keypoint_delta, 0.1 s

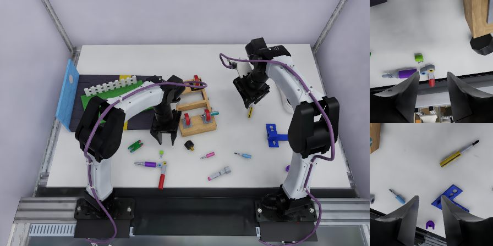R 223 824 538, -16 98 15, 82 5 57, 35. L -83 895 422, 8 99 -13, 99 -10 -13, 43. Camera 955, -2 88 48, 100 2 0

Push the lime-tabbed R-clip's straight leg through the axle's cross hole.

R513482498498500510505496516 L491505495472504484480492481
